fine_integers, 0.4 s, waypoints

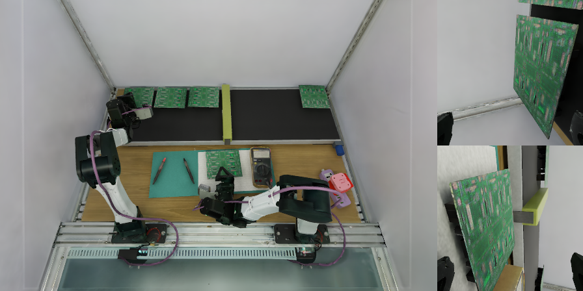R 199 -5 82, 94 11 -32, 32 -3 95, 88. L 530 391 140, 94 5 -34, -34 -6 -94, 86. Camera -164 7 950, 51 0 -86, 0 -100 0
19920,-501,8222,14366,15063,11556,8779,52992,39050,13996,-15247,13929,-10188,8569

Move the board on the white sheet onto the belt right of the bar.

20523,-1123,6582,13958,15400,10877,8860,55066,39364,12745,-14415,14078,-10238,8620
